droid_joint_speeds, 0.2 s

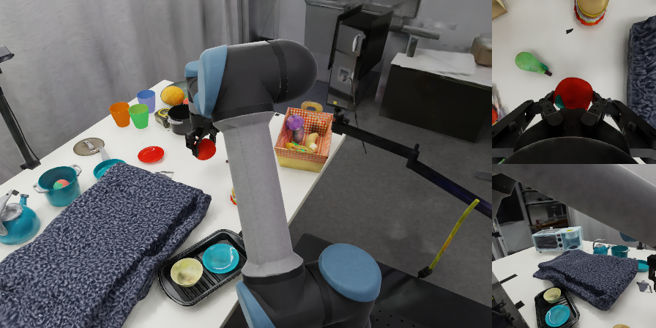R joints -223 -51 85 -124 -90 146, 599 -370 90, 0 1 -100, 16 99 1, 73. Camera -49 472 892, 38 -67 -64, -87 -50 0

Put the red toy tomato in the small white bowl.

[0.30, -0.49, 0.58, -0.09, 0.00, -0.23, 0.62]
